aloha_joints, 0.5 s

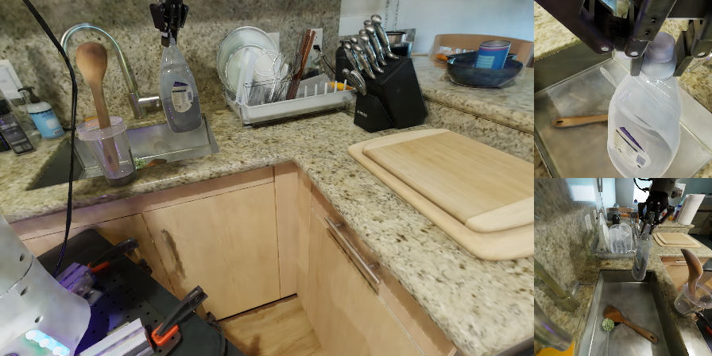R joints 25 9 -8 -97 23 106 -98, 557 273 297, -10 33 -94, 95 31 1, 31. Camera 54 -431 363, 66 52 -55, 59 -81 -6
[0.441, 0.161, -0.134, -1.701, 0.398, 1.851, -1.715, 0.35]

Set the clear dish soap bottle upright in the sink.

[0.478, 0.272, -0.094, -1.678, 0.403, 1.938, -1.698, 0.00]
